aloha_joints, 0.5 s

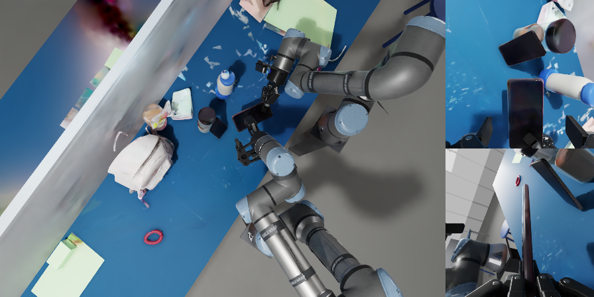R joints -85 -93 -141 -53 159 -40, 310 -136 149, -18 92 -35, 44 -24 -86, 11. L joints -114 -61 -135 -45 87 -85, 299 -10 251, 44 -25 -86, 75 -43 50, 87. Camera 268 218 1452, 7 -9 -99, -82 -57 0
[-1.982, -1.057, -2.348, -0.785, 1.514, -1.479, 1.00, -1.483, -1.626, -2.458, -0.919, 2.768, -0.707, 0.12]

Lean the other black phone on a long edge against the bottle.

[-1.983, -1.056, -2.350, -0.786, 1.515, -1.480, 1.00, -1.487, -1.671, -2.402, -0.917, 2.709, -0.818, 0.00]
